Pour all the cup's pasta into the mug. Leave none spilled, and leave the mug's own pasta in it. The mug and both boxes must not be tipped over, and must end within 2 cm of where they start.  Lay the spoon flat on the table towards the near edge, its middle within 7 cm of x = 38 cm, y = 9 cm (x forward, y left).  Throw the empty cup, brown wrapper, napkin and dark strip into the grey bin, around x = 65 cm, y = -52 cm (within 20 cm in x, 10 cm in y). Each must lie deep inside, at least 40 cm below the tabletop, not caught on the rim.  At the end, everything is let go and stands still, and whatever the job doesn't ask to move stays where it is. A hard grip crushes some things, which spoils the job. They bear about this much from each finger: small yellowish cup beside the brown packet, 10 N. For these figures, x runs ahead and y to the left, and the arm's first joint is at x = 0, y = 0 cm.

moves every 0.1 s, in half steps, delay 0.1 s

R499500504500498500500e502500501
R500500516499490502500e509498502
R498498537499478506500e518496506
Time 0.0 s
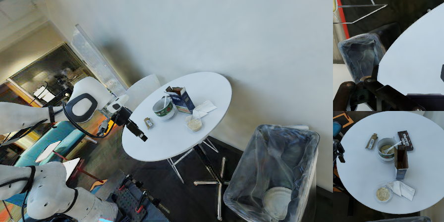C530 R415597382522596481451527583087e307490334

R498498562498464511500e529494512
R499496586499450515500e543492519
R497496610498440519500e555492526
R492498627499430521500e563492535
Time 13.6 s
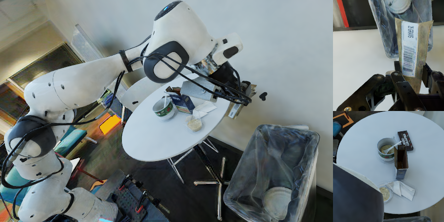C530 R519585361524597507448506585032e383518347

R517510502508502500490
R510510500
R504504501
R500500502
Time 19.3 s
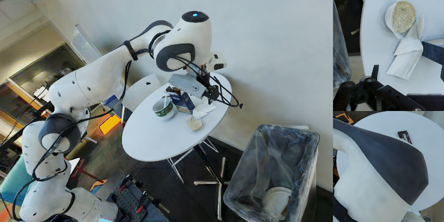C530 R487593401472591532440458568087e389528355

hold
hold
hold
R498502499
R498502499
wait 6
R499506506496506501500
R499514515493514504500
R499528529485524507500
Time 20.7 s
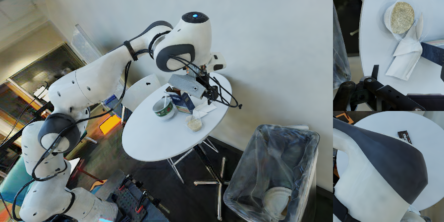C530 R486594401472591532442458570087e388527355

R499540541479534509500
R500550551476540510500
R502558555471544509500
R506564552469546509500
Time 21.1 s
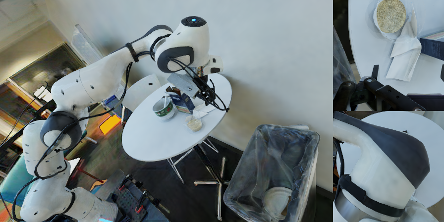C530 R485598408472591530458461582087e388528359

R507566550467546510500
R509564541469544509500
R510562535473540508500
R511562528479528505500
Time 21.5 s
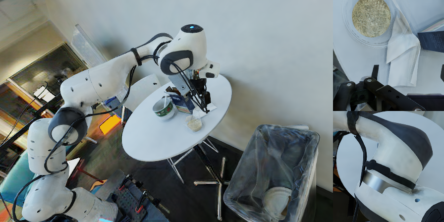C530 R483606415471593524479470593087e388530364

R512562524486518501500
R514550517489510498500
R511548512491506498500
R508546508493504497500
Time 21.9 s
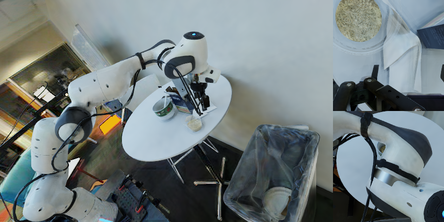C530 R482613418471593522485473595087e388533366

R505544505493504497500
R503542505493502497500
R503534503493502497500
R503530505493502497500
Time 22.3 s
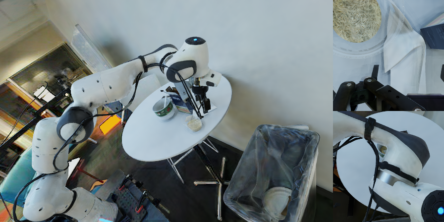C530 R482617419471593522486473595087e389533367

R503528503495502497500
R503528503495502497500
R503528503495502497500
R502524501
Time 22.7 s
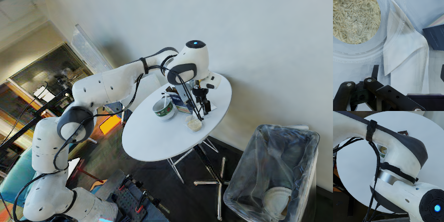C530 R481620420472593522486474595087e388533367

R502518501
R504512501
R506508501
R506506501
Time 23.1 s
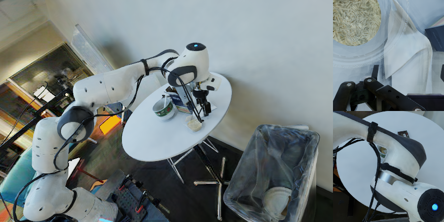C530 R481622420472594522486474596087e388533368

R506506501
R504506501
R504504501
R502504501
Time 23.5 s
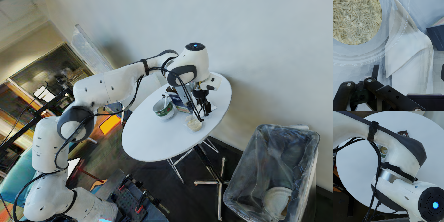C530 R481622420473594520486476596087e388533368

R502504501
R502504501
R502504501
R502502501
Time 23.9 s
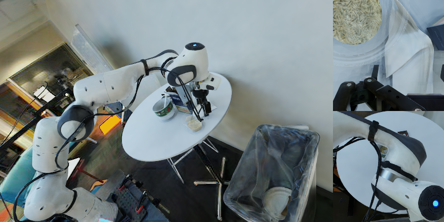C530 R481622420473594520486476596087e388533369

hold
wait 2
R503498503
R503498503
R502498501500500500460
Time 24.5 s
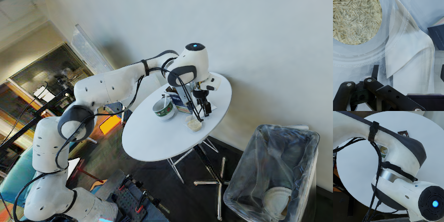C530 R481622420473594520486476596087e388533369

R502500501500500500460
R502500501500500500460
R500500500500500502460
R500500500500500502460
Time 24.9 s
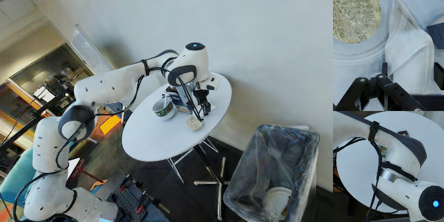C530 R482622420474594520487476596062e388534369

R498502499500500502460
R496502499500500502460
R495502497500498502460
R495502497
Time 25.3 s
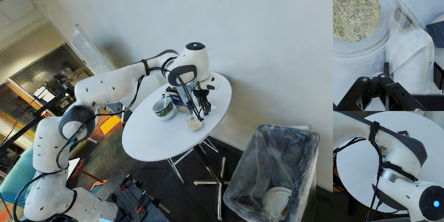C530 R482622420474594520487476596060e388534369

R495500497
R498502499
R498502499
R500500498500504500490
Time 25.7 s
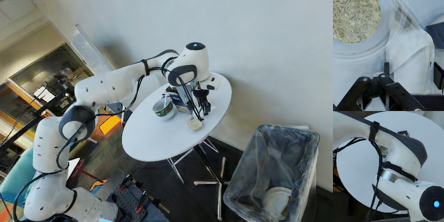C530 R482622420473594520487476596060e388534369

R502498500500506500490
R508496500500516500490
R512492499500526500490
R518490500500534498490
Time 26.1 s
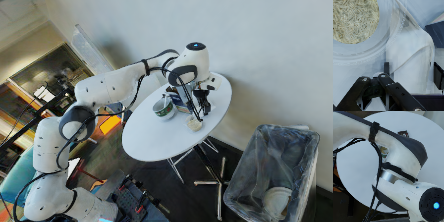C530 R482622420473594522492475597060e388534368

R523486501500538498490
R521486501499534496490
R515486501499528496490
R508488500499520496490
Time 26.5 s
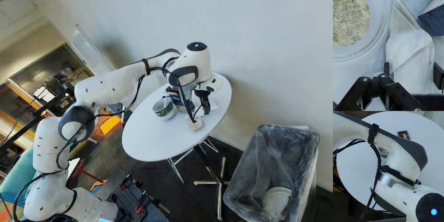C530 R485621420476594525507475597060e389534368

R502490500499512496490
R500490498499508496490
R498488499499506496490
R498488499499506496490
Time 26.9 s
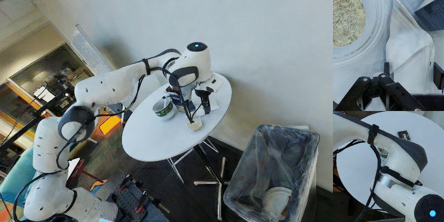C530 R486621421477594526510476596060e388534368

R493490497
R491492498
R489498498
R494502499
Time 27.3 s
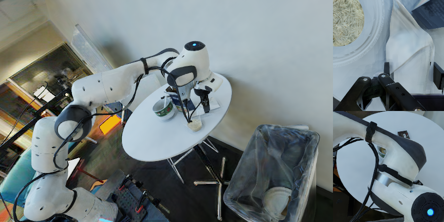C530 R486619420479594527512475596060e387532368

R496504499
R500504500
R502504500
R504502501
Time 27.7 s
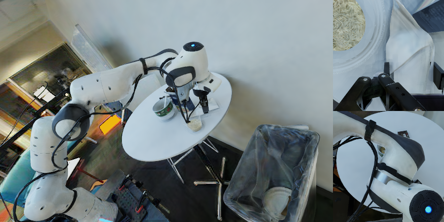C530 R485620420479594526512476596060e387530368

R504500501
R504500501
R504500501
R504500501
R504500501
R504500501
R507478503500500498490
R507456503499500494490
R509428504498502492490
R505410503498502490490
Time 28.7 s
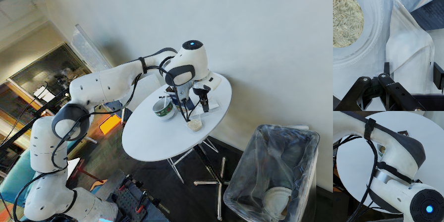C530 R487616421481595527512475596060e386529368

R505400495495502489490
R505398487495502489490
R516398463491504488490
R526398445487504489490
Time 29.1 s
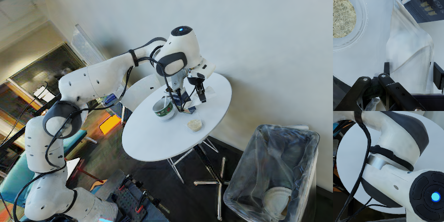C530 R490601421489595528511473596060e383525367

R541426427483500488490
R551452420483498488490
R559478419483494488490
R543498439488494491490
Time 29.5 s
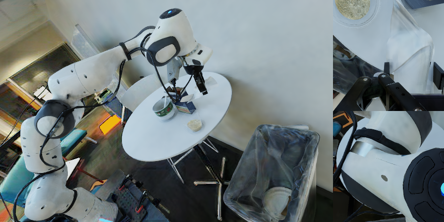C530 R497589412498598522511478597059e382522365

R550512439488490491490
R557522437487488489490
R572526428486486485490
R563524442489488488490
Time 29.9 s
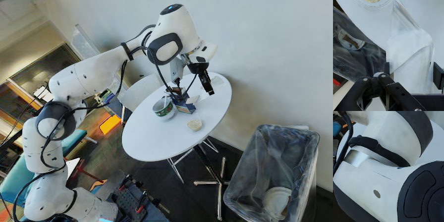C530 R503590403502598517508483598059e384525364

R566526440489486486490
R570524437488486484490
R578524429486486483490
R562520440489488486490
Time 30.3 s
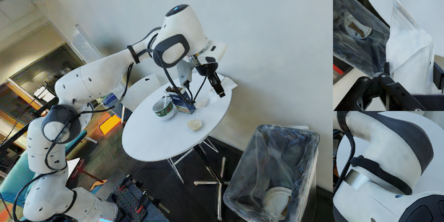C530 R511593395508599513503486599059e387529362

R566522440489488486490
R571522436488486484490
R578524429486484483490
R566522440488486484490
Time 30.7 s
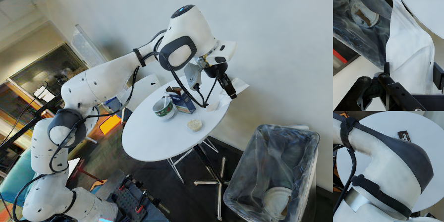C530 R519594387514599510499490600059e391534361

R563522442489488486490
R556520448489488486490
R552516451489490488490
R549516454490490490490
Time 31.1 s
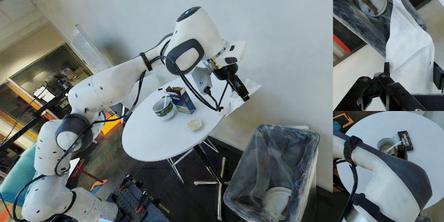C530 R526596381519598507495494600059e394539359

R543514457490490490490
R533514466492492494490e521550485
R528512469492492494490
R524510472493492496490
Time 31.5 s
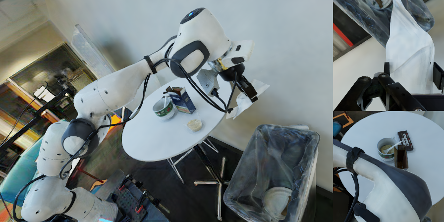C530 R530598378523597505494496600059e396544357

R524510470493492496490
R523510468493494496490e517546484
R521514466493494496490
R518512469493494497490
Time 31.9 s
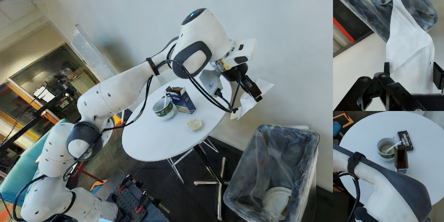C530 R533598375525597504493498600059e397548356

R513510476496494499490e513540487
R510508481496494499490
R506508482498494500490e508526490
R502508483e506518490
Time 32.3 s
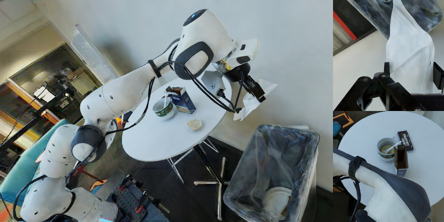C530 R534598375526596503491500600059e398550355

R500506484e504514493
R500506482
R501506485
R500504492
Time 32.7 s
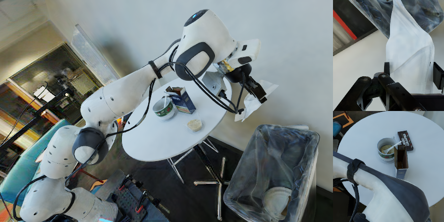C530 R534599373526597503491500600059e399552354

R501504498
hold
hold
hold
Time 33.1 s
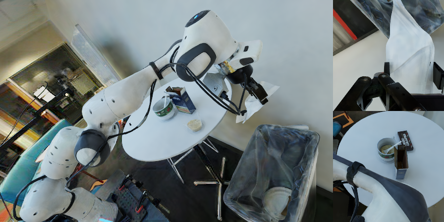C530 R535599372526597503489500599059e399553354

Re497490503
Re497488505
Re497488505
Re497488505
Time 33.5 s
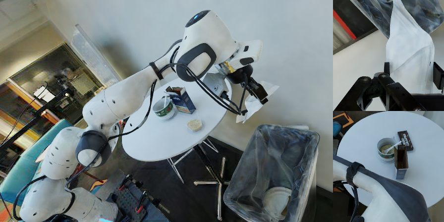C530 R535599372526597503489500599059e399554354

Re497488505
R499498502500502500528
R499498502500502500528
R499498502500504500528
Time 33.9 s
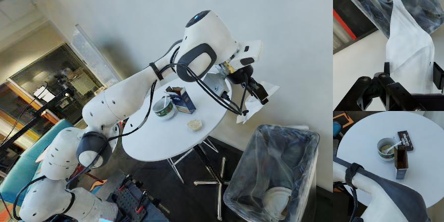C530 R535599372526597503488500599066e399554354

R498498500500504500521
R498498500500502500512
hold
hold
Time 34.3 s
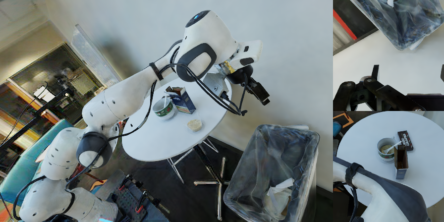C530 R535599372526597503490500599087e399554354

hold
hold
hold
hold
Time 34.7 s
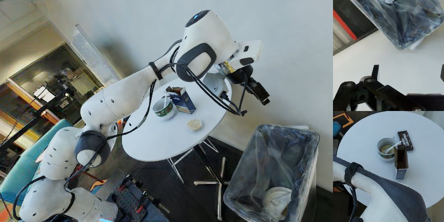C530 R534599372526597503490500599087e399552354

hold
hold
hold
hold
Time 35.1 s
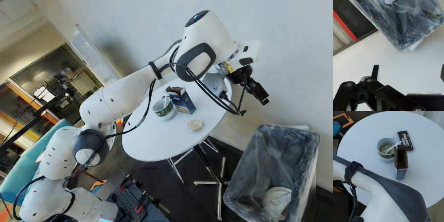C530 R534599373525597503490500599087e399551354

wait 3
R501496504e500504502
R498490517500498498500e497494507
R491480539498494499500e491476516
R478470565498488500500e482454527
R461458591496484501500e471432535
R446450611496480501500e458406540
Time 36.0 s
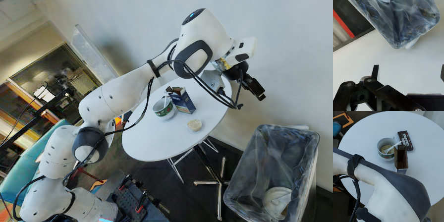C530 R533596381527596504486500599087e397547357

R426444626496474501500e442384544
R402440637497470503500e426368544
R378438645495466503500e411356539
R355440644495462503500e395350533
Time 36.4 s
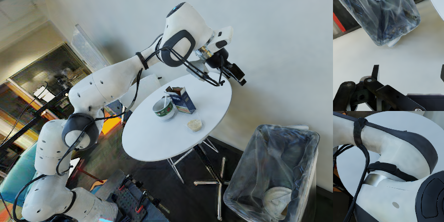C530 R524587402528596505474502597087e389534364

R332444644492458502500e380348522
R309450634492456502500e366348508
R290456622492454502500e355354494
R274464608492454500500e348362480
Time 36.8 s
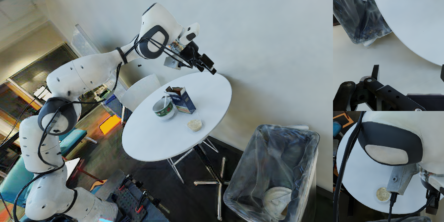C530 R501578428527596508456505590087e374517369

R266472589494452499500e344374466
R263482569493452497500e345388452
R267490550493454497500e351404440
R277498531493456496500e359418432
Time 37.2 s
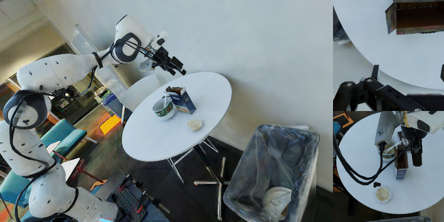C530 R468574445526596510437508577087e355502367

R292504515495458495500e372434427
R314508504495462495500e386448426
R340508494497466495500e402460430
R370508489497472495500e420472436
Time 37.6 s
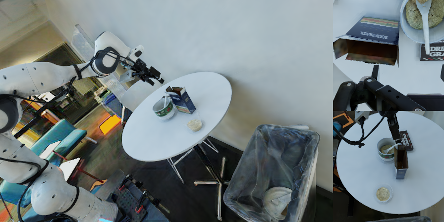C530 R439575449525596512424512564087e339493359

R403506488499476494500e439480448
R438502488499482496500e458488462
R469498491501488496500e476494477
R493494496501492498500
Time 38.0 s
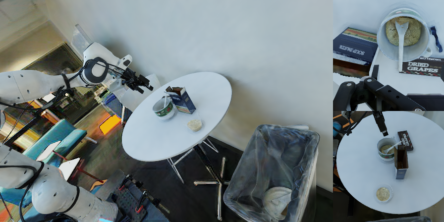C530 R425577448525596513419513558087e331490353

R506492499501494498500
R511490502
R511490504
R511490504
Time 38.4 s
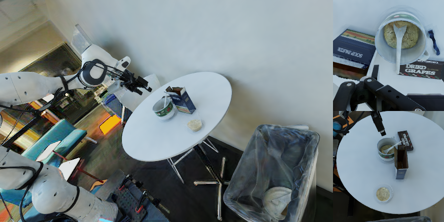C530 R425577447525596513419514557087e330490352

R511490504
R509492502
R505494503
R503496505
